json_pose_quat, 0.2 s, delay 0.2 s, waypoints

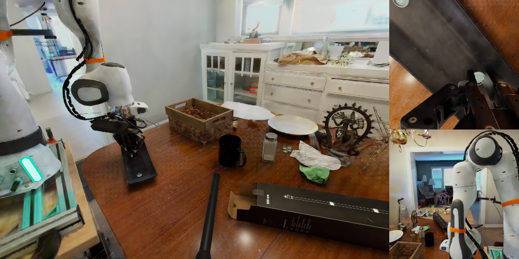R 292 -10 31, -2 0 -100, -56 83 1, 18. Camera 134 -689 454, 51 73 -46, 80 -59 -6
{"arm": {"position": [0.292, -0.010, 0.031], "rotation": [0.011, 0.293, -0.956, -0.004], "gripper": 0.018}}

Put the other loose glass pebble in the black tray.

{"arm": {"position": [0.299, -0.014, 0.031], "rotation": [0.005, 0.304, -0.953, -0.002], "gripper": 0.000}}
